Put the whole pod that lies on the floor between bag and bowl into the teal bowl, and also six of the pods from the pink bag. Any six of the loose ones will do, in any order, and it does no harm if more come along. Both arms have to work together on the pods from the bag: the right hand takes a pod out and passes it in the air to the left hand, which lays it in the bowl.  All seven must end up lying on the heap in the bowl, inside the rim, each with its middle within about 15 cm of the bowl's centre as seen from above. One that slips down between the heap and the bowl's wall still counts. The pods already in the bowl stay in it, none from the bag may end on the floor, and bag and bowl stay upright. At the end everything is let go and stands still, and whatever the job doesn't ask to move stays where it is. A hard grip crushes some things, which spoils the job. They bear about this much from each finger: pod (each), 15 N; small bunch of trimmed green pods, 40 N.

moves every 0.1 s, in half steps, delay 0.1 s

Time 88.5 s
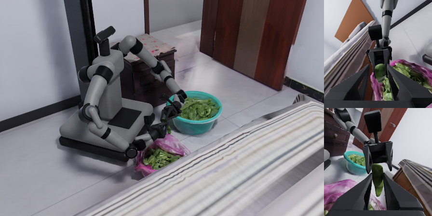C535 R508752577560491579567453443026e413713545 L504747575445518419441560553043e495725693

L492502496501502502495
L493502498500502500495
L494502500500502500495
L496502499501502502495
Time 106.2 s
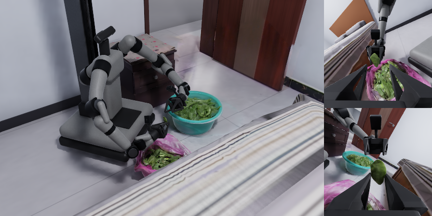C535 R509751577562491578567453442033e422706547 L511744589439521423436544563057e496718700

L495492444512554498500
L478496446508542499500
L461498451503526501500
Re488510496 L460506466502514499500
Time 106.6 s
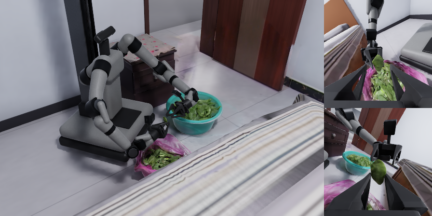C535 R509751577562491578567453442033e422706547 L509744580420526446457539582058e498719678

Re486510497 L469510479e502488487
R495504498 L476508487e504484499
R495504498 L486506490
L501498496498496501496
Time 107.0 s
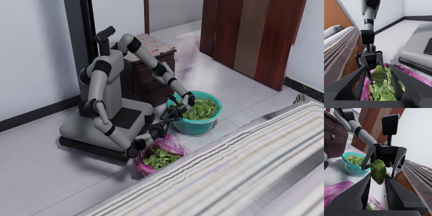C535 R509751578562489578566454441033e420707546 L502746575417527451462538584058e498719673

L497498499
L498500501500500500495
hold
L501500502500500500495e504484499
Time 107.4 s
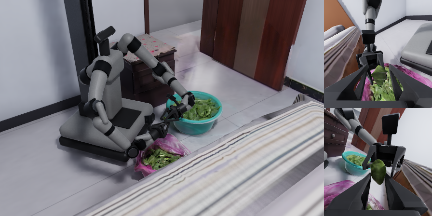C535 R509751577562491578566453442033e420707546 L502746574418526449461539583054e498718673

Re489510498 L499500503500500500495e503482497
Re489510498 L502498499502498499495
R496504499 L504496501500498500495
R496504501 L501502502500500500495
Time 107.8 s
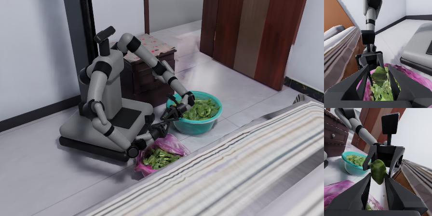C535 R509751577562490578566453442033e419707546 L502746575418527449461539583047e498716673

L500502500500500500495
L500500500500500500495
L500500500500500500495
L499498498500500500495
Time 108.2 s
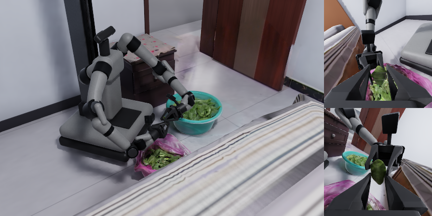C535 R509751577562491578566453442033e419708546 L502746575418527449461539584040e498716673

Le502486493
Le502484493
hold
Re491508499 L502500499500500500495
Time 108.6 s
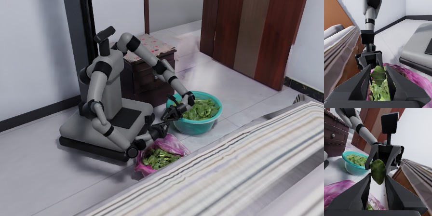C535 R509751577562491578566454441033e418708546 L502746575418527450461538584037e498715673

Re491510499 L502500499500500500495
R496502501 L500500500500500500495
R496502501 L498502501500500500508
hold
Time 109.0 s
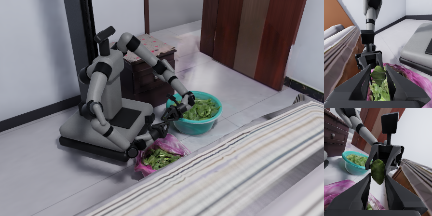C535 R509751577562491578567453442033e417708545 L502746575418527450461538584036e498714673

hold
hold
Le501490496
Le501490496
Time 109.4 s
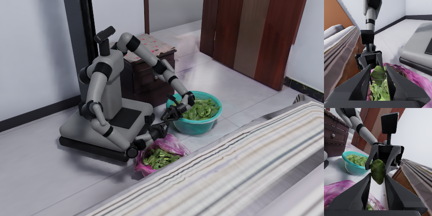C535 R509751577562491578566453442033e417709545 L502746575418527450461539584036e499714673

hold
hold
hold
R500500500500500500515
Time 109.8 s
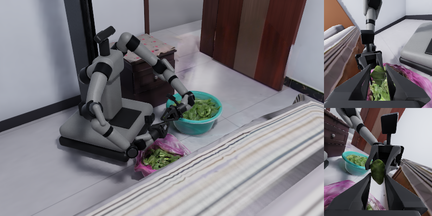C535 R509751577562491578566453442033e417709545 L502746575418527450461539584036e499713672

R500500500500500500515 L502500499
R499500498500500500509
R501500491
R481506466497502503500 L522492520502500499500
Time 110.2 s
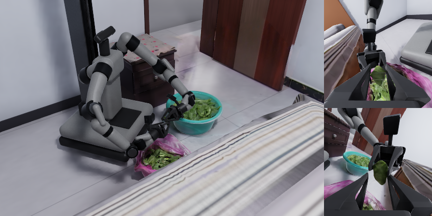C535 R508751577561491579567453442047e417709545 L503746575419527449460539583036e499713672

R463512445493502509500 L549484540
R475530449472510527500 L574492575511498490500
R497538474456514544500 L582514606523496481500
R521518488452516543500 L571532623531496474500
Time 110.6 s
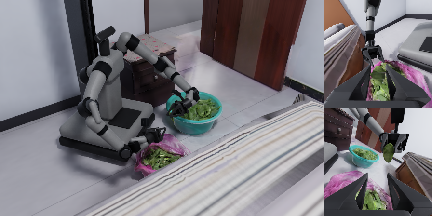C535 R502759572561511578574458448048e413702544 L512744584420532449461537584036e500709676

R533504486450518538500 L559536625533496469500
R527514488449518540500 L553538628534496466500
R524518491449518540500 L559536625533492469500
R525522493449518540500e505462509 L559538625533490469500
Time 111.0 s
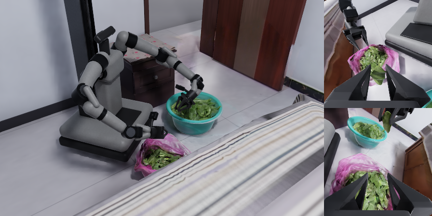C535 R505764572557552564582466454048e409686545 L523750604429555456465527590036e501701688

R526522497448516538500e526478507 L558540624533490467500
R527546509451514539500 L558540624531490467500
R523570515451514541500 L559542621529490468500
R529594521453514541500 L560546618528492471500
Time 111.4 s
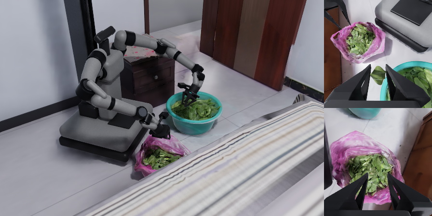C535 R508775570538589526585477453048e418682547 L536759631450580467462513592036e499691700

R532612522453512541500 L560548617528492471500
R530616523455512535500 L562552616526490471500
R522614532461510533500 L563554620526488471500
R517586528473508525500 L562554618525488470500
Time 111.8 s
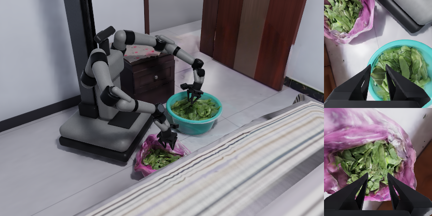C535 R513797571512599491585485450048e442695555 L549768653470593480459506591036e497687705

R513558525483504517500 L560556617523488470500
R508526510490502508500 L558550611522488473500
R507506502 L554550608521488475500
R501500496 L534542581517492481500
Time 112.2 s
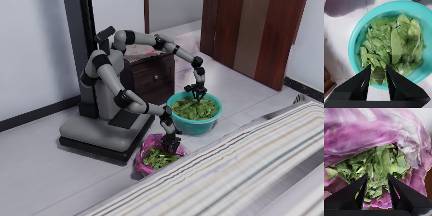C535 R515807575502598480585488449048e454704565 L562777674492599493453502588036e496687708

R500500494 L521532558512494487500
R500500494 L509516531507498495500
R500500494 L500508513
L497506510
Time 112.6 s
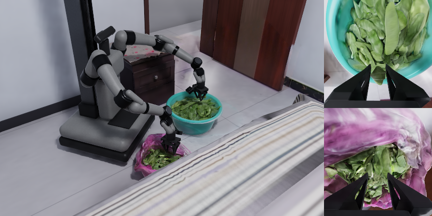C535 R515807575501598480585488449048e454704565 L567782683500600500449500586036e496689709

L496506508
L498506505
L498504505
L498502505
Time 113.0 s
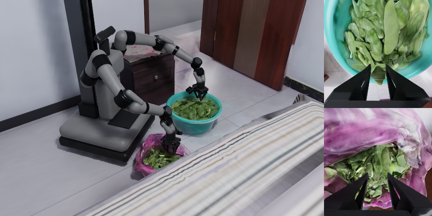C535 R515807574501598479585488449048e454704566 L567782684500600500449500586036e496689709

L499502504
hold
hold
hold
hold
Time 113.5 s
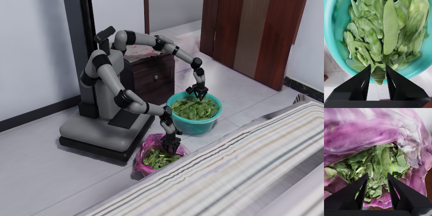C535 R515807574501598479585488449048e454705566 L567783684500600501449500586036e496690708

R499516496499500498495 L499522498495500508500
R497534492499502498495 L499544498489500517500
R497542492499500498495 L492560496489500523500
R503536497501498497495 L484558480489504521500
R509516501501498496495 L482548479493504515500
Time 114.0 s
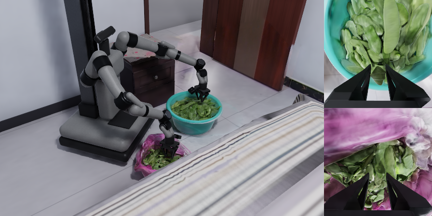C535 R513813572500598479585489448040e454708566 L569788686491599493448501585036e500698702

R511508500 L483536489497504510500
R510506498 L487526500
R508506499 L496516499
R506506500 L499510496
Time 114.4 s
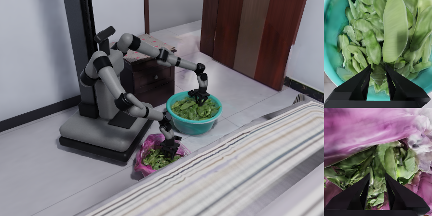C535 R513815572500598479585489448037e454710567 L567794685486599491449501586036e501707700

R503504503 L496508495503500501516
R499504504 L494506496503502501516
R496508506 L496504495500500500511
R497508503 L497506499
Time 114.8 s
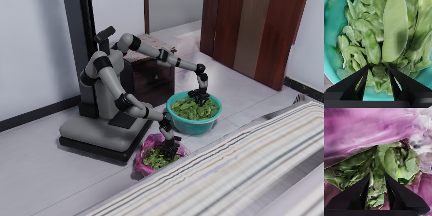C535 R513816572501598479585488448037e454710567 L567794684486599492451500587050e501708700

R496510506 L497502499
R494512507
R489516506 L498480501e502478499
R488518507 L497460499
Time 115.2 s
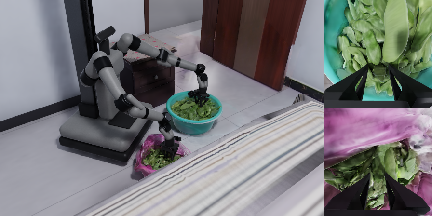C535 R513816572502597478584487448037e454711567 L566794683485599492450500587051e501706700

R488518507 L501438496
R488516509 L510420498
R489516510503500501495 L507412491498498494500
R488516509503500501495 L500416487
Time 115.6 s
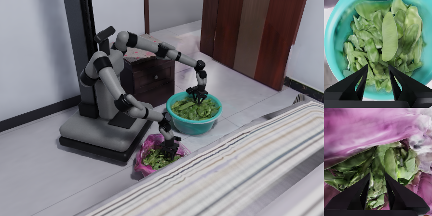C535 R514817572502597477584486448035e454711567 L563785682483598492451498587051e500696699

R486516509503500501495 L497436491
R484518510 L499452496
R485518512 L501474502
R483518513 L500490506
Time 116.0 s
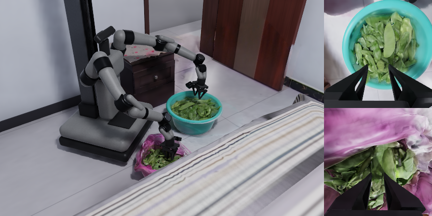C535 R514816572504597476584484448030e454711567 L562774679485598490451501587051e498687703

R483518511504500505495 L498496507
R483518511504500505495 L498498505
R483516511503500503495 L499498504
R483516511503500503495 L499498504
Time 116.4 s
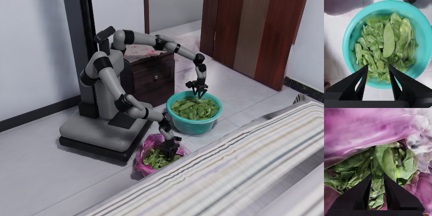C535 R514817572504597476584484448028e454711567 L562774679485598490450501587051e497686703

R483516511503500503495 L501496504
R483518511504500505508 L501498504
R483518511
R483516511
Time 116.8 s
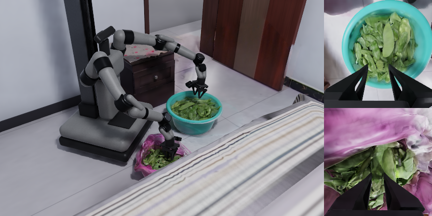C535 R514817572504597476584484448028e454711567 L562774680485598491450500587051e497686703

R483516511
R483516511
R483516511
R483516511
R483516511
R483516511
R483516511
R483516511
R483516511
R483516511
R483516511
R489508506
R496498501
R495498504
R491500505
R488502509
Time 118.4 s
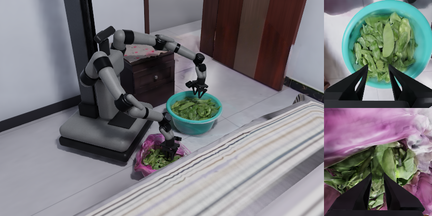C535 R514816572503597477584486448028e454711567 L562774680485598491450500587051e497686703

R486504509
R488504509
R486504509
R488504509
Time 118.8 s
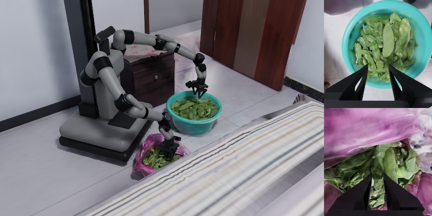C535 R513816572502597478584486448028e454711567 L562774680485598491450500587051e497686703

R492504507
R494506507
R494504507
R494504507
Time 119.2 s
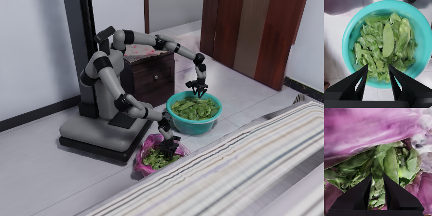C535 R512816572502597478584486448028e453711566 L562774680485598491450500587051e497686703

R496504506
R495504504
R495504504
R495504504
R497504503
R496504501
R496504501
R496502501
R496502501
R496502501
R496502501
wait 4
R496484499 L486486473492496507500
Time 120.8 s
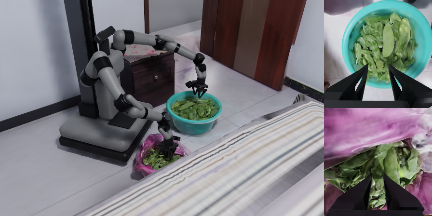C535 R512816573502597478584486448028e453710566 L562774680485598491450500587051e497686704

R492466496 L473474448481492513500
R493442488 L462462426473492519500
R506422476 L460456421472490521500
R516398469508502480495 L458456422473488525500
